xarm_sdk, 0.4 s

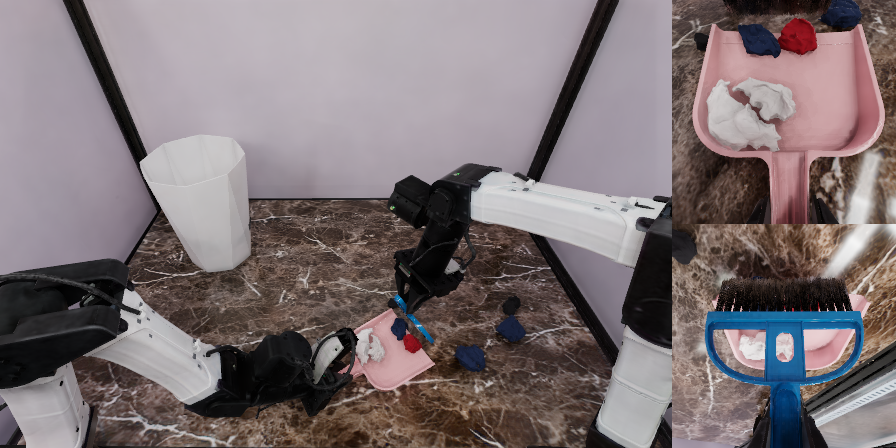R 229 -123 151, -16 26 -95, -86 -50 0, 17. L 156 -5 35, 38 -72 -57, -87 -48 3, 23. Camera -158 -3 676, 76 1 -65, 1 -100 -1
right.set_servo_cartesian([228.9, -123.3, 150.6, 179.8, 17.8, -59.9])
right.set_gripper_position(156)
left.set_servo_cartesian([155.9, -4.9, 35.0, 177.4, -55.0, -58.9])
left.set_gripper_position(209)

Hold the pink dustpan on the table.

right.set_servo_cartesian([230.0, -124.7, 151.7, 179.9, 17.8, -59.9])
right.set_gripper_position(20)
left.set_servo_cartesian([158.8, -5.8, 38.6, 179.4, -56.4, -60.0])
left.set_gripper_position(0)
